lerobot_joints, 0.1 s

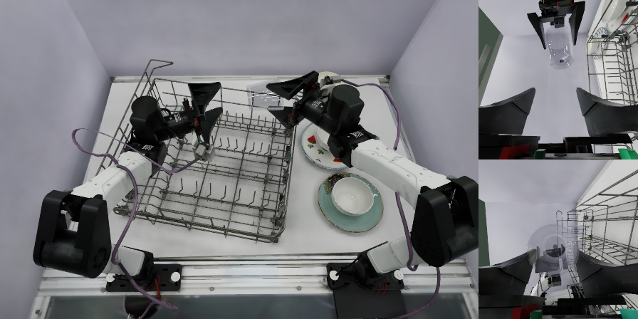R joints 21 87 57 24 -21 84, 404 -50 292, 74 67 -9, -3 -11 -99, 81. L joints -12 83 49 35 57 91, 385 94 300, 34 -94 1, 3 -1 -100, 88. Camera -111 44 856, 50 0 -87, -1 -100 0
{"right_j1.pos": 20.7, "right_j2.pos": 86.6, "right_j3.pos": 57.4, "right_j4.pos": 24.1, "right_j5.pos": -21.3, "right_j6.pos": 84.1, "right_grip.pos": 92, "left_j1.pos": -12.5, "left_j2.pos": 83.3, "left_j3.pos": 48.8, "left_j4.pos": 35.3, "left_j5.pos": 57.3, "left_j6.pos": 90.9, "left_grip.pos": 99}

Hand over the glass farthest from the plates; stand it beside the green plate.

{"right_j1.pos": 16.2, "right_j2.pos": 78.1, "right_j3.pos": 57.6, "right_j4.pos": 5.4, "right_j5.pos": -24.2, "right_j6.pos": 74.3, "right_grip.pos": 62, "left_j1.pos": -11.0, "left_j2.pos": 81.9, "left_j3.pos": 47.0, "left_j4.pos": 33.9, "left_j5.pos": 54.4, "left_j6.pos": 85.1, "left_grip.pos": 100}
